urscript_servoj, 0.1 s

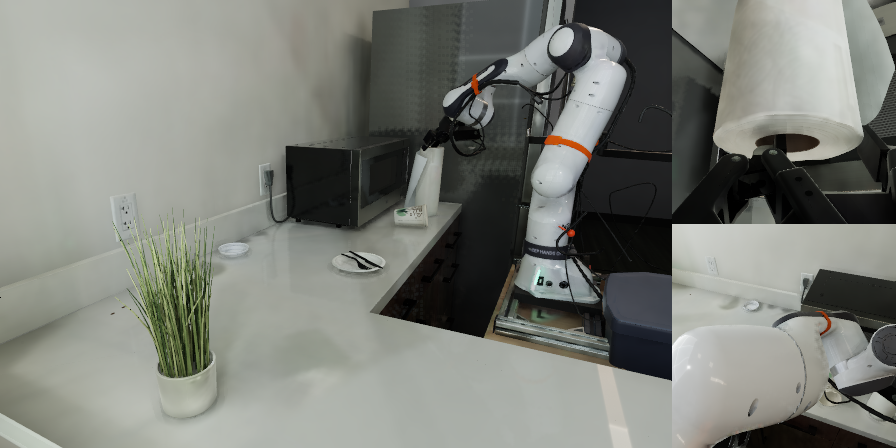R joints -1 -18 -37 -140 15 169 -32, 476 -377 284, 64 -28 -71, 40 92 0, 54. Camera -31 1297 447, 47 -84 -27, -87 -49 0
servoj([-0.0176, -0.3108, -0.6503, -2.4499, 0.2599, 2.9558, -0.5587])
rq_move(98)

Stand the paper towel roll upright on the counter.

servoj([-0.1434, -0.3862, -0.5445, -2.4539, 0.1622, 2.8732, -0.4724])
